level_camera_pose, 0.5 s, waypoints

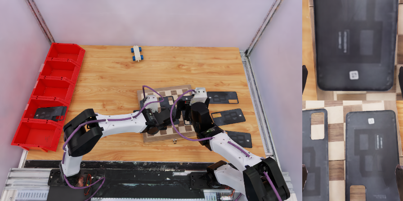R 181 887 462, -12 44 89, 99 8 9, 92. L 5 947 403, -7 79 61, 99 0 11, 91. Camera 992, 1 87 49, 100 -1 0
R545722366488544589599508509092 L501737351493579561599500511091

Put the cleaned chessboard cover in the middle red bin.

L501740350492581558599503510083
